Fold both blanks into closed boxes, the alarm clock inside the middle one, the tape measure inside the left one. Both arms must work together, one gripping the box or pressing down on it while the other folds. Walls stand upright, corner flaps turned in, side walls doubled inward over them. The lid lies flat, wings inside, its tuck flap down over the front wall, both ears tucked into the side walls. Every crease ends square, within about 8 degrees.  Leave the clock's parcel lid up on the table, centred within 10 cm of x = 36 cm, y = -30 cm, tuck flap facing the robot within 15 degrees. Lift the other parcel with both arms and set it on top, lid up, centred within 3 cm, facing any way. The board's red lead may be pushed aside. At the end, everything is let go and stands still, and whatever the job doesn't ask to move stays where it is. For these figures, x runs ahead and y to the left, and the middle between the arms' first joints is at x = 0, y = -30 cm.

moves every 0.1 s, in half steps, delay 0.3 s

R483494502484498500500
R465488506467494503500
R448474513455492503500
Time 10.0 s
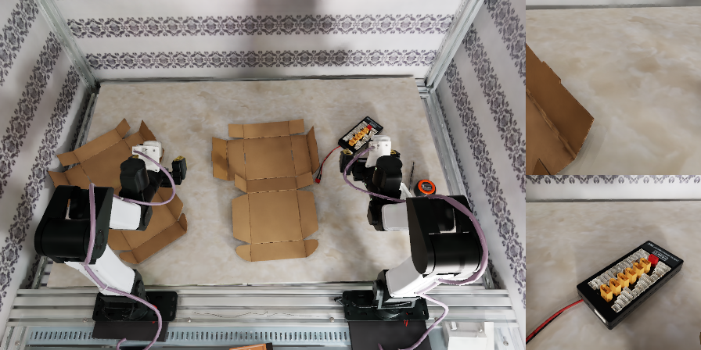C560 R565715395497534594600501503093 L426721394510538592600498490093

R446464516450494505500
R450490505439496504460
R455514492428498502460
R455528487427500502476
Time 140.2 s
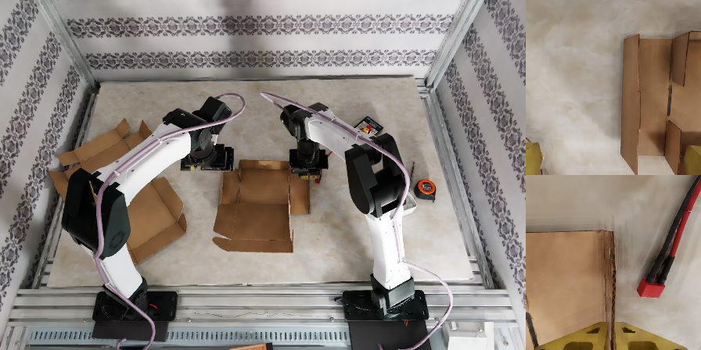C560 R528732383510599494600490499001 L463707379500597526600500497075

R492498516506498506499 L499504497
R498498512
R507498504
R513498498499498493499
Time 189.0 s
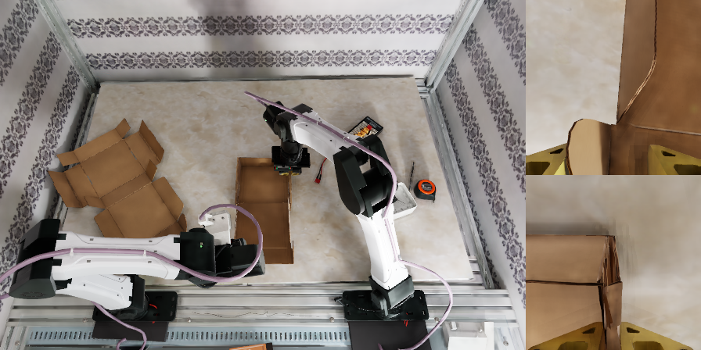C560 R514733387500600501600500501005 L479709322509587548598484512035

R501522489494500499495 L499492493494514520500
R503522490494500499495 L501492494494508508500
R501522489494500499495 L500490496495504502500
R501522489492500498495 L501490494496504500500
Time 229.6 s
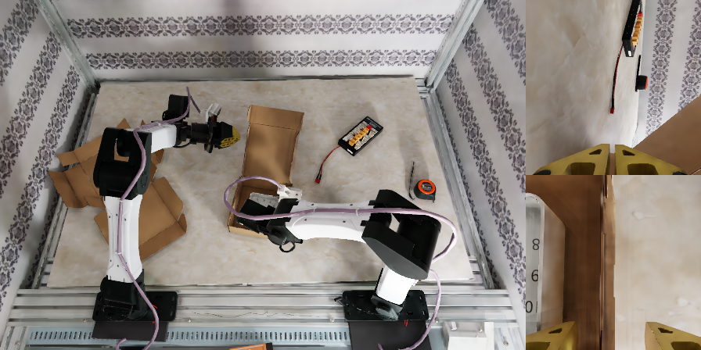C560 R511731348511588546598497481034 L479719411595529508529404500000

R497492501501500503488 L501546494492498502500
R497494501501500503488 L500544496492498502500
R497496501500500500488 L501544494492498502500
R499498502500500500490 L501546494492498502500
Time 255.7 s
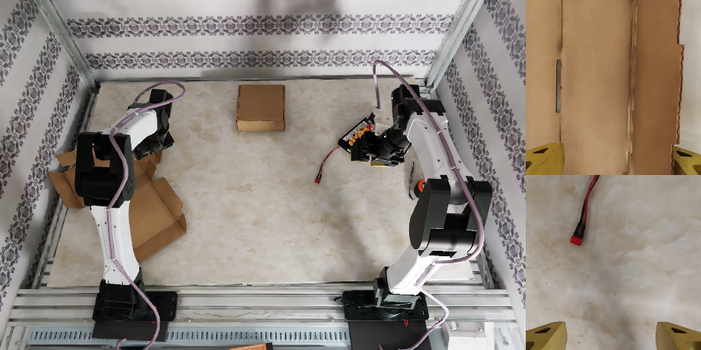C560 R560704379468594514595532501046 L411733409462590522578518560050

L503498520516504483491
L498496517507504495500
L500498516
L500498513
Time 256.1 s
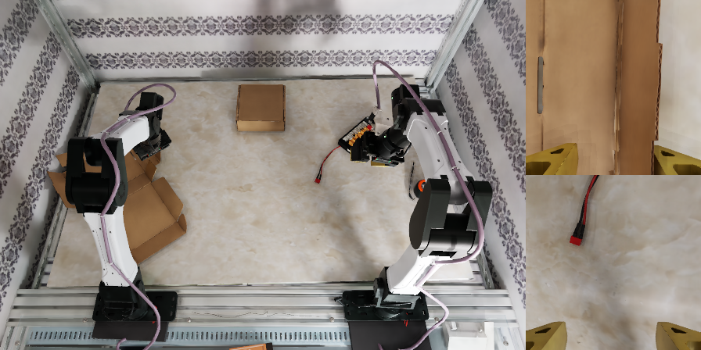C560 R560704379469594514595532501046 L411733410474591532579501561035

L500498513
L501498514
L501498514504502500466
L501500514504502500466
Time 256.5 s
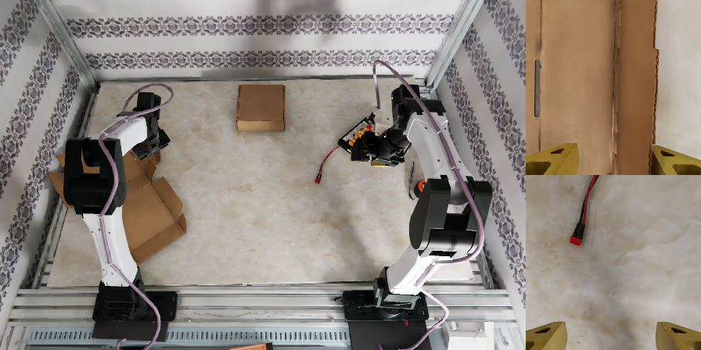C560 R560704379469594514595532501046 L411733410474591532579501561035

L501500512503502499487
L501500512
L502500510
L499500511
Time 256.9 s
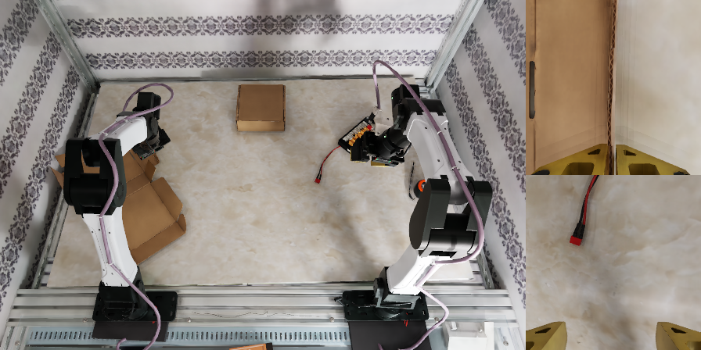C560 R560704379469594514595532501046 L411733411475591533580500561001

L500500509
L501502507
L526502503
L552500496500502500500
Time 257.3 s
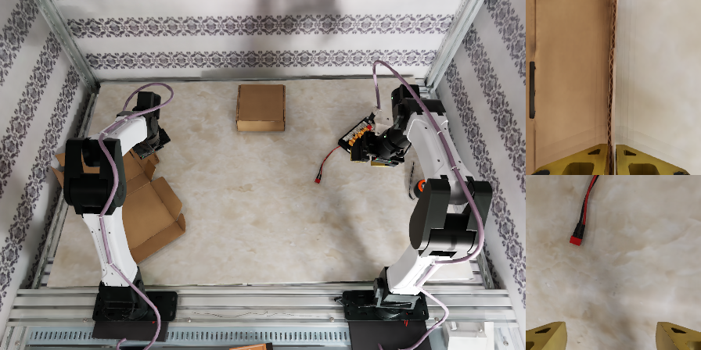C560 R560704379469594514595532501046 L412732412475591534580500560001

L575500490
L593502484
L581502480497492501500
L572502475496488503500
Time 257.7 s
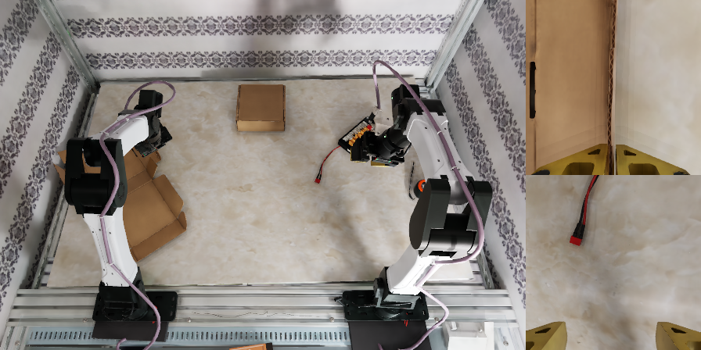C560 R560704379469594514595532501046 L415731413476590536581499558001

L568506471494484503500
L554512467490484506500
L558518463490486506500
L559526457487488507500
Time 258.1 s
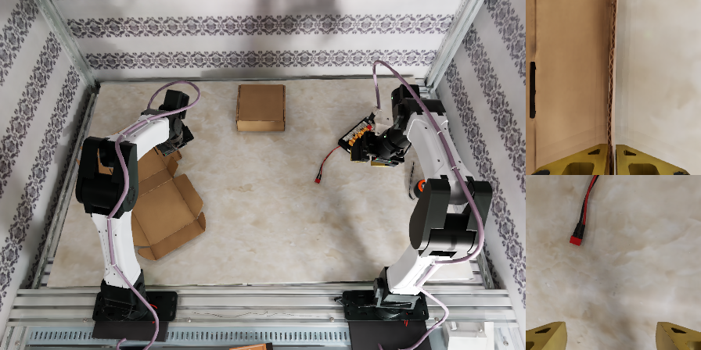C560 R560704379469594514595532501046 L433729413479589540583495555001

L549526456486488509500
L556524455486492509500
L557522453488494510500
L547520455488496510500
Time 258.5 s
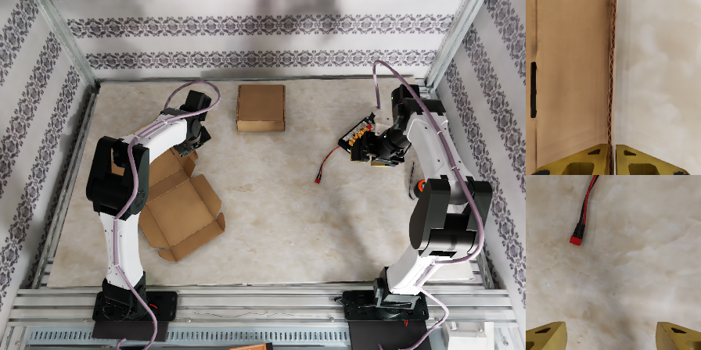C560 R560704379469594514595532501046 L444729412480589541583494555001

L551522450488498510500
L553522447490500510500
L543522448490500510500
L549522447490502510500
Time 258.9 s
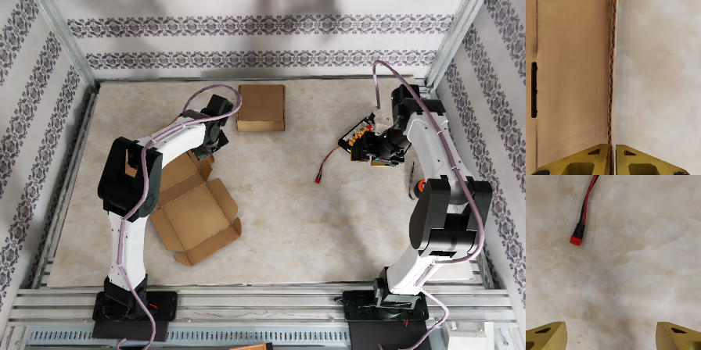C560 R560704379469594514595532501046 L456728409482589541585493553001

L552522449489502512500
L542522455489500512500
L549522451491504513500
L546522448491504513500
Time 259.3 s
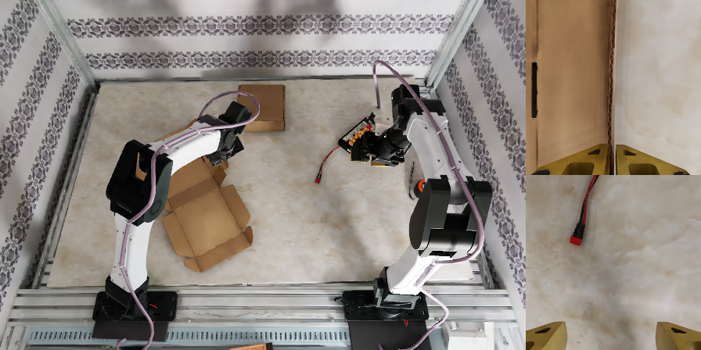C560 R560704379469594514595532501046 L469728404485589542588493547001

L538522450491504513500
L544522451491506513500
L547522450491508513500
L540524455492508514500
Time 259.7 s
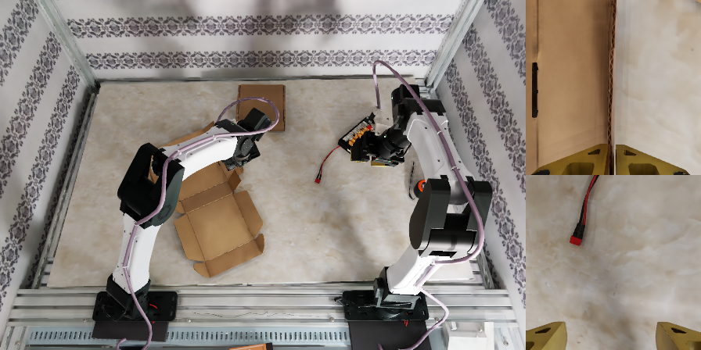C560 R560704379469594514595532501046 L481728399488589543591493540001

L543524450492510514500
L546524448492512514500
L538522455492510514500
L543524453492512514500
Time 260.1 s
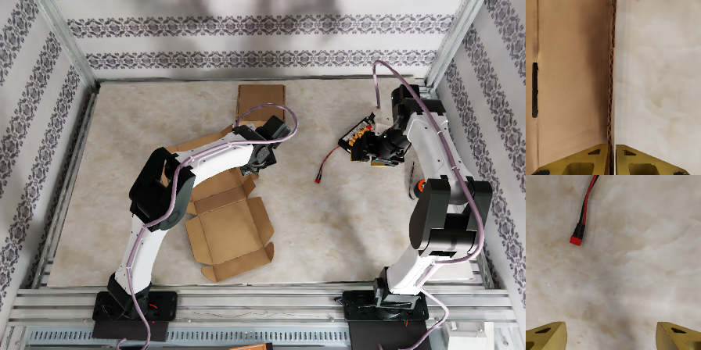C560 R560704379469594514595532501046 L491728395492589544594492533001

L546526452493514517500
L538526455493512517500
L541528449493514517500
L542530447492516519500
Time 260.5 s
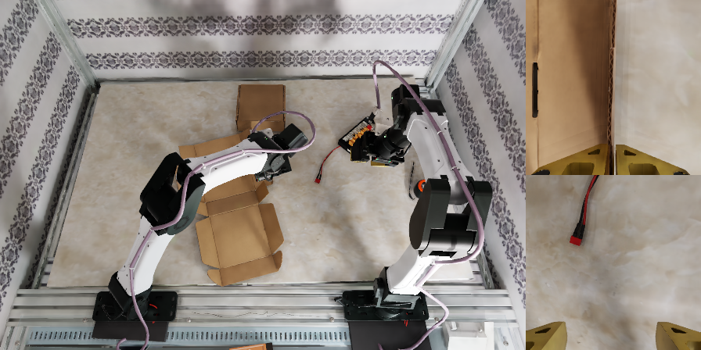C560 R560704379469594514595532501046 L504728390497589545597492523001

L533528454492516519500
L536532449492518519500
L533534447494518520500
L532534449494518520500
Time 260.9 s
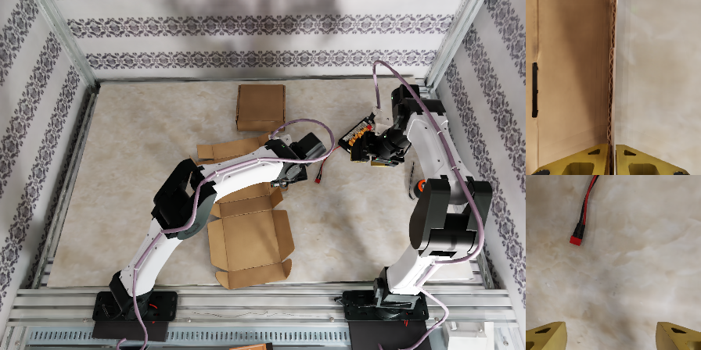C560 R560704379469594514595532501046 L514728385501589546598491515001

L528534452495516518500
L517532459495514518500
L507530465495510518500
L500530470493508517500
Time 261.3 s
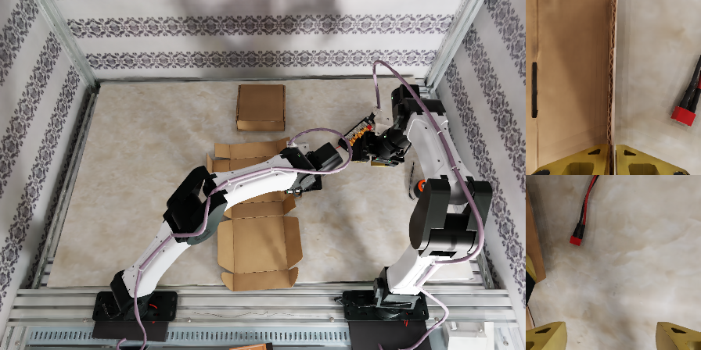C560 R560704379469594514595532501046 L524729379505589546600492505001

L496532473493506517500
L495532472492506519500
L495532472493506517500
L484532475493502517500
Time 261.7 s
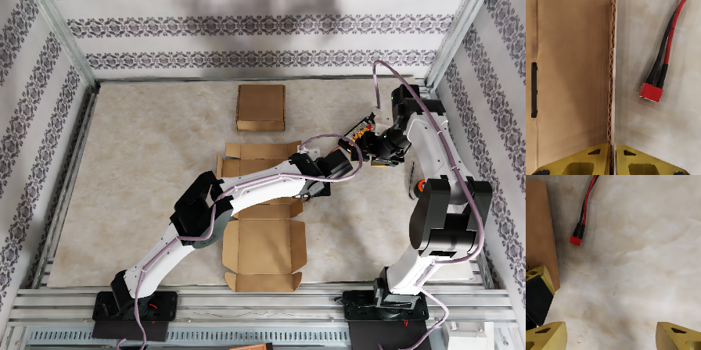C560 R560704379469594514595532501046 L530730376507589546600492500001

L472530480493498517500
L467530485493496517500
L467530485493496517500
L467530485493496517500
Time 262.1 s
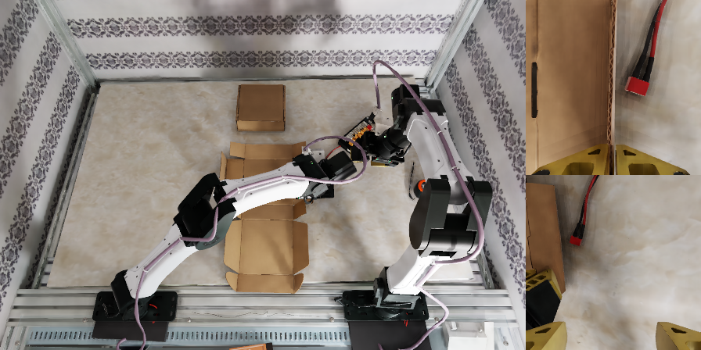C560 R560704379469594514595532501046 L532730375508589546600492497001

L468530483493496517500
L468530483493496517500
L471528487493496517500
L476526489495496513500
L481520492497496510500
L491510495
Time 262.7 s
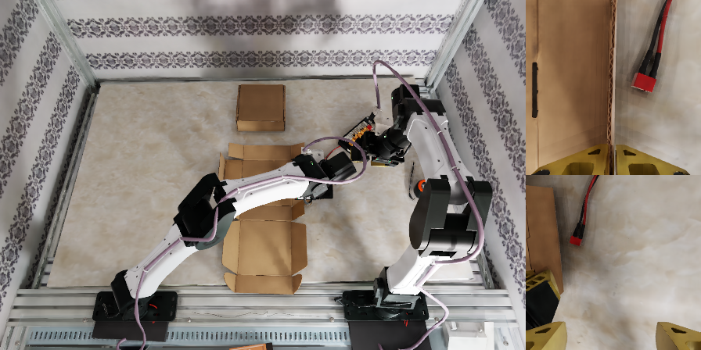C560 R560704379469594514595532501046 L531730375506589545600494498001

L493506496
L493506496
L495506497
L495506497498500504530
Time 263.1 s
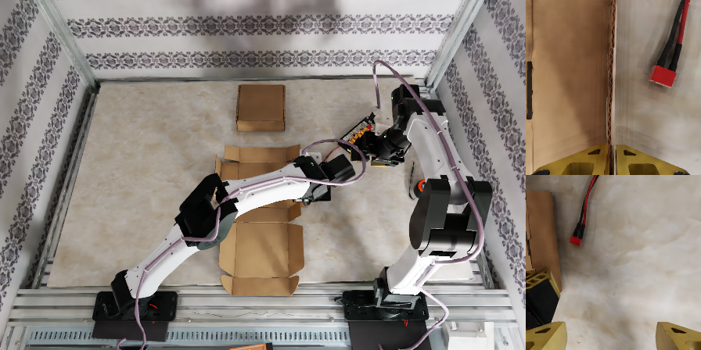C560 R560704379469594514595532501046 L529733374502590544600498499001

L495506497498502504530
L498504499499502502519
L507494504
L509490505503502495500
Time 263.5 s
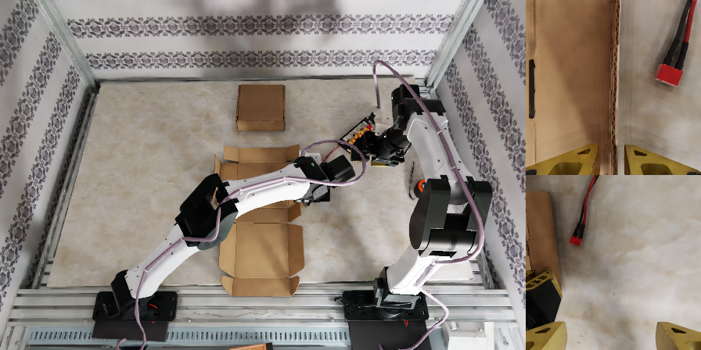C560 R560704379469594514595532501046 L528734374500590543600500500020

L509490505503502495500
L508462493503500495500
L509434480504500493500
L509408471504500493500
L497386460501500489521
L485366456500500484521
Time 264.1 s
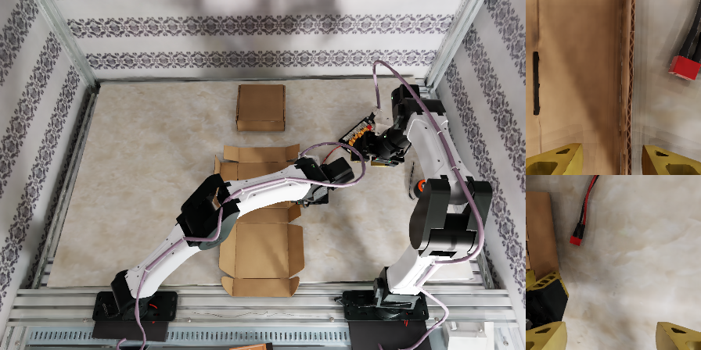C560 R560704379469594514595532501046 L526735372498591542600503499029

L485378469500498482511
L460412474493498478500
L438456476485498476500
L423478475481500472500
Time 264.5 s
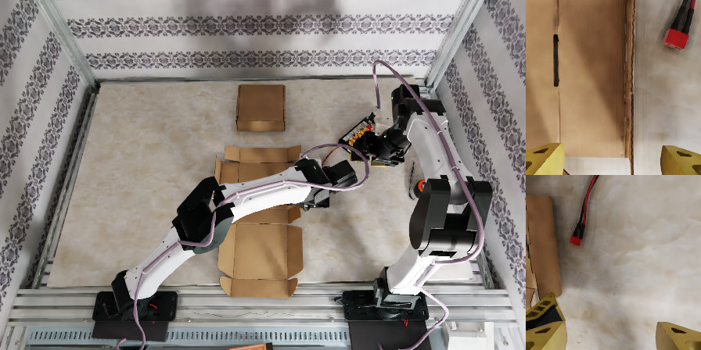C560 R560704379469594514595532501046 L526726367498591542600503498049

L454466493487500466500
R474506497500498496500 L470448502490502459500
R446514496500498491500 L474444497492506455500
R425520492498498487500 L455450487489508458500
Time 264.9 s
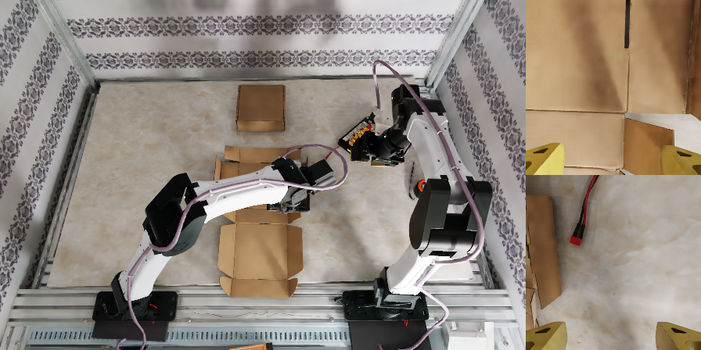C560 R560704379469594514595532501046 L511724361498594533600502500050

R440524493497500489500 L472450492492508464500
R453528495498506487500 L476448494495508463500
R455532499498508487500 L472454489493510462500
R448536499497508485500 L449458482489510462500
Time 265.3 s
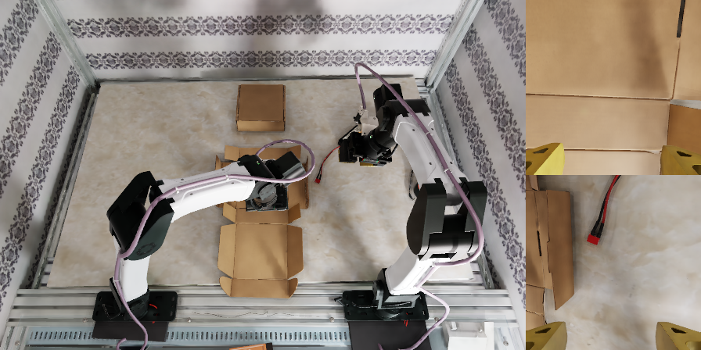C560 R549704378471595513596528506046 L497721359509596525599490503050

R460530499497506489500 L470454493495508468500
R461532504497506489500 L476452494497510464500
R460534508496508486500 L470456488494512465500
R450536509497506485500 L452460479492514464500
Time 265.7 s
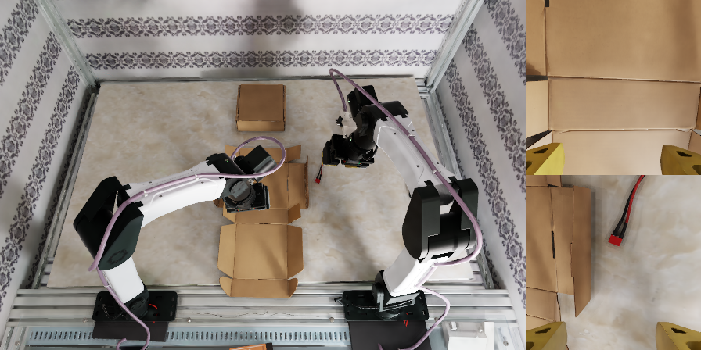C560 R540705377475596514597524506046 L486719357517597519598482506050

R455534512497504489500 L466458491496510469500
R464530517498506490500 L477460488497514471500
R471528516498508490500 L482464486496514473500
R471530516499506488500 L477470483495512475500
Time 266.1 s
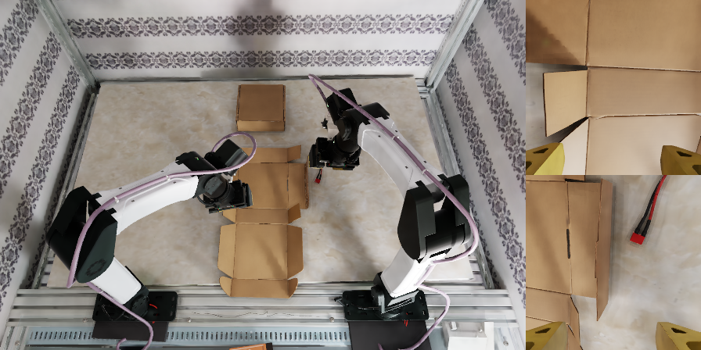C560 R534706376479597514598521505046 L478717356525596515596474507050

R468530513498504490500 L476468485496510478500
R476530512498504490500 L486468484498512478500
R482528513498504492500 L491470484499512481500
R484528512498504492500 L493472483498510483500
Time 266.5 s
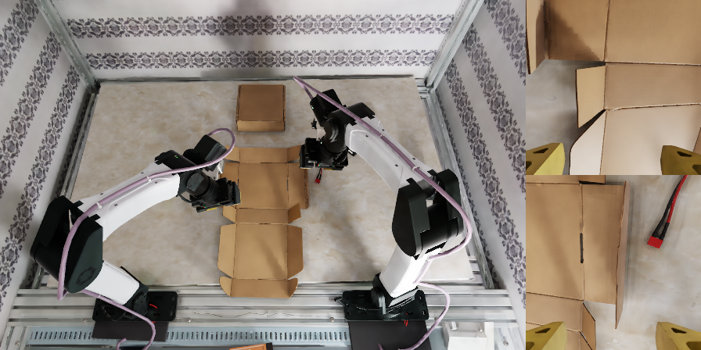C560 R528708377481597515598518504046 L472715355533594512594466507050

R486528513498502492500 L492472485500510484500
R489528512498502492500 L499474486500508484500
R498526512497502494500 L507476490504508488500
R507524513498504495500 L518476496505508491500
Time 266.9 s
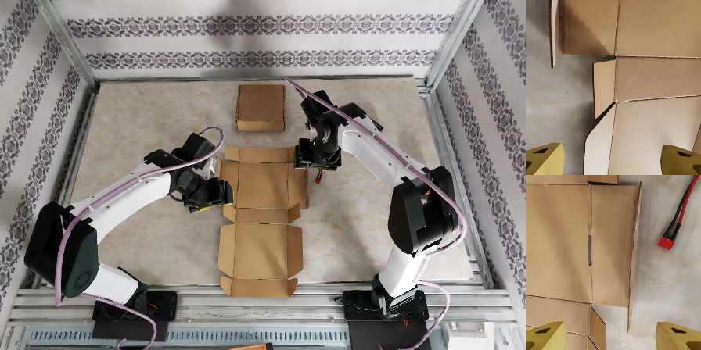C560 R525708377483597515598517503046 L469714355535593509593464506050

R508524511498504495500 L519476499506508492500
R506526510497502494500 L516476500506508492500
R504526509497502494500 L515476501506506492500
R504526509497502494500 L512476502506506492500
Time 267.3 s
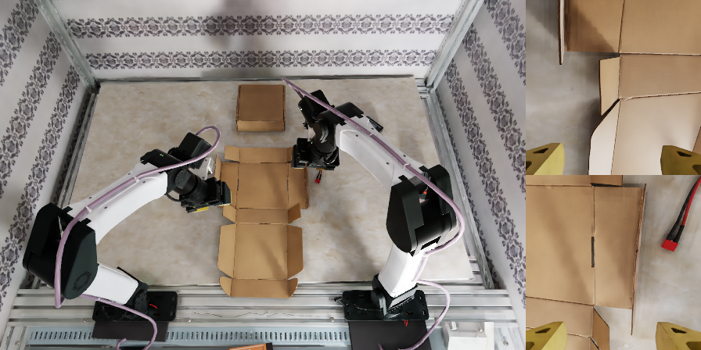C560 R525708378483597515599517503046 L468714354536593509593464505050

R504526509497502494500 L512476502506506492500
R504526509497502494500 L512476502506506492500
R504522509 L512476502506506492500
R502514508 L512476504506504492500
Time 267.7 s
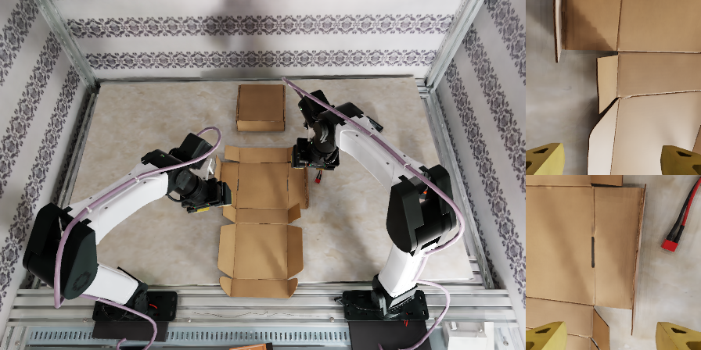C560 R525708378483597515599517503046 L468714354536593509593464505050

R502504505 L512478504505502491500
L510484503504502493500
L506492501
L504498500
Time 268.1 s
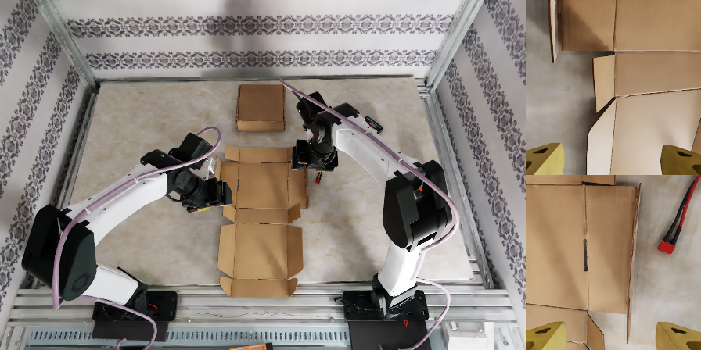C560 R525711378486598513599514502046 L469713354537592510593463503050

hold
hold
hold
R503530499500502504500
